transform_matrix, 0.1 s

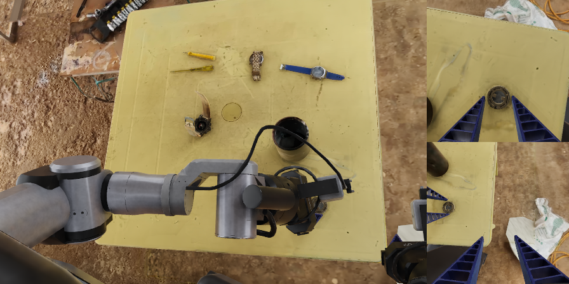R 288 -269 130, 45 22 -87, 42 -91 -1, 49. L 296 -96 17, 25 -40 -88, -85 -53 0, 44. Camera 192 -155 858, 17 36 -92, 39 -88 -28
right matrix: 0.788 0.421 0.450 0.288 0.361 -0.907 0.216 -0.269 0.499 -0.008 -0.867 0.130; gripper: 0.049
left matrix: 0.466 -0.848 0.252 0.296 -0.748 -0.530 -0.399 -0.096 0.472 -0.003 -0.882 0.017; gripper: 0.044

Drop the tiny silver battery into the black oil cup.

right gripper: 0.050
left matrix: 0.467 -0.848 0.251 0.296 -0.749 -0.530 -0.398 -0.096 0.471 -0.003 -0.882 0.023
